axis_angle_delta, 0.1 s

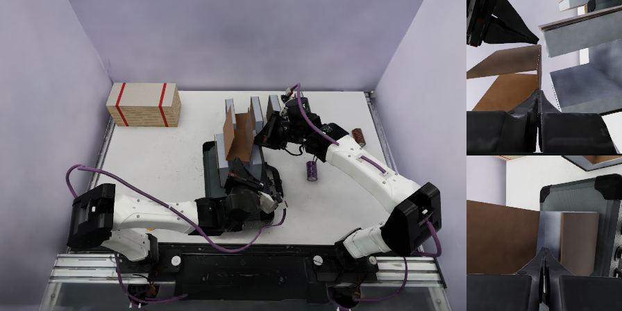R 305 -33 247, 55 61 -57, 8 -72 -69, 0. L 220 21 250, 95 -27 -17, -11 22 -97, 2. Camera -203 21 949, 54 2 -84, 0 -100 -2

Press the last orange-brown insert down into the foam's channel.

right position: -0.1 -0.3 -1.1; rotation: -0.95 0.17 -0.24 1.4
left position: 0.0 0.5 -1.0; rotation: 0.56 -0.16 0.81 1.9; gripper: 0.0
